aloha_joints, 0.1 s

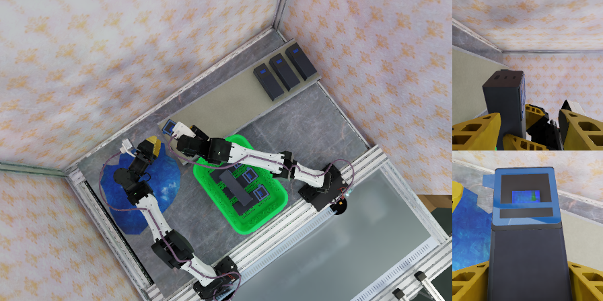R joints 38 137 147 -62 17 17, 499 14 205, 63 13 -76, 23 -97 2, 56. L joints -1 131 101 28 68 -87, 559 106 233, 30 -95 -3, 1 -3 100, 51. Camera 241 35 1424, 10 -9 -99, -66 -75 0
[-0.016, 2.290, 1.764, 0.483, 1.185, -1.526, 0.55, 0.658, 2.398, 2.562, -1.077, 0.288, 0.302, 0.60]

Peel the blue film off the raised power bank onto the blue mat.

[-0.032, 2.330, 1.819, 0.424, 1.204, -1.507, 0.56, 0.656, 2.411, 2.564, -1.068, 0.284, 0.301, 0.15]
